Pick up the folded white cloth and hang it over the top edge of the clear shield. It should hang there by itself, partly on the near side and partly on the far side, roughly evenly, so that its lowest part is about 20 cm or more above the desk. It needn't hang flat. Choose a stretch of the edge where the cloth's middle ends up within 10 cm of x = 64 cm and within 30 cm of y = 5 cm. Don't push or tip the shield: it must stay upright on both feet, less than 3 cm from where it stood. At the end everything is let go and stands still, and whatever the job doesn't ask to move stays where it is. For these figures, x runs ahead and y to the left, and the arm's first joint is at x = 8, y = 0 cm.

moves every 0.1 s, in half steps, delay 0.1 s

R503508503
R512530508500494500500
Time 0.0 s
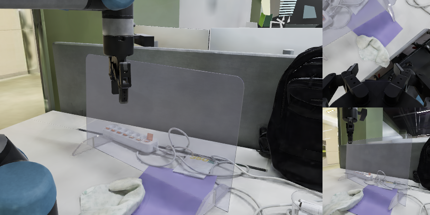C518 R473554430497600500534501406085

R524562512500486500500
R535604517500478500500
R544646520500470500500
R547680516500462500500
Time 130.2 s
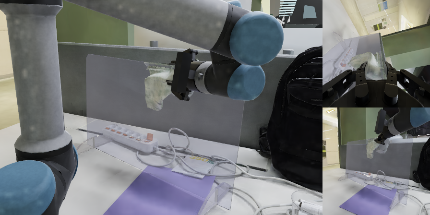C518 R508541452453511588517404521040

R504500493
R502500494
R503500497
hold
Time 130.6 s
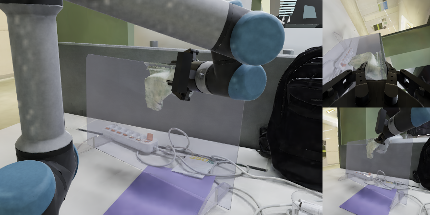C518 R508540451453511588517404521040

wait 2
R503500487
R505500476
R507500474
R505496470500500500519
R503494469500500500519
R502492467500500500519
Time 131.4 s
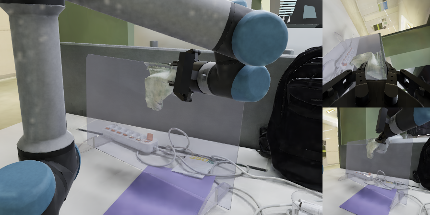C518 R509540448453511588517404521040

R502492467500500500519
R501490469500500500509
R499492473
R498492477500500500526
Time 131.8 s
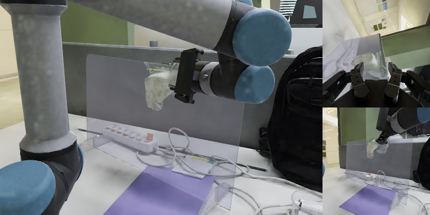C518 R510540444453511588518404521059

R497492479500500500526
R496492480500500500526
R497492482501500498526
R496492483501500498515
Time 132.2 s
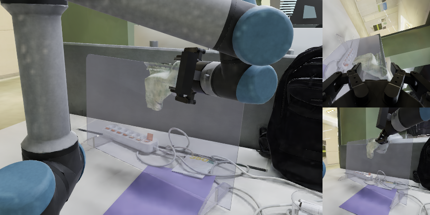C518 R510539442453510588518404521077

R497492485
R496492486
R498492487
R496494489
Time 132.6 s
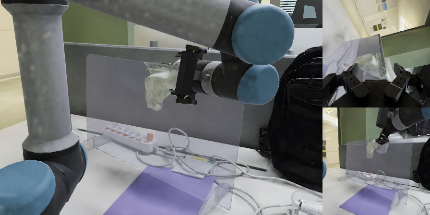C518 R509538440453510588518404521085

R498494490
R497494492
R498496493
R497496495
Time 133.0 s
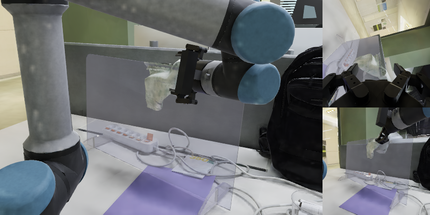C518 R509538438453510588518404520085

R497496495
R497496495
R497494495
R497494492
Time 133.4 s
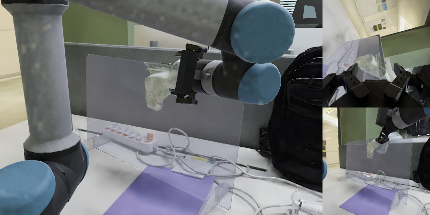C518 R509537438453510588518404520085

R497494492
R497494492
R498496493
R497496495
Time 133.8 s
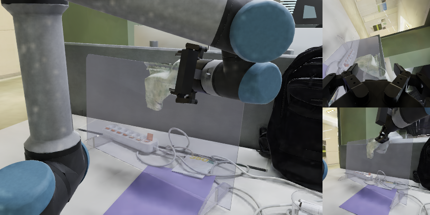C518 R509537437453510588518404520085

R498496496
R497496497
R498496499
R497498500
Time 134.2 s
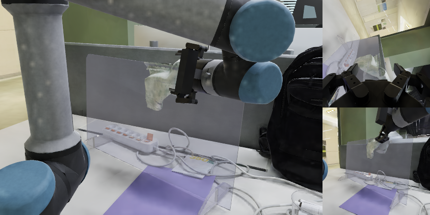C518 R509537436453510588518404520085

hold
hold
hold
hold
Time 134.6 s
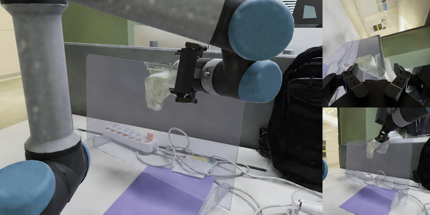C518 R509536436453510588517404520085

hold
hold
hold
hold
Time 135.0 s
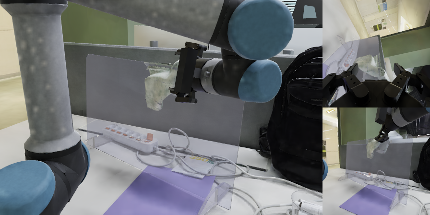C518 R509536436453510588517404521085

hold
hold
hold
hold
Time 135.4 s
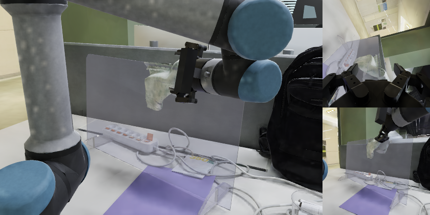C518 R509536436453510588517404521085

done
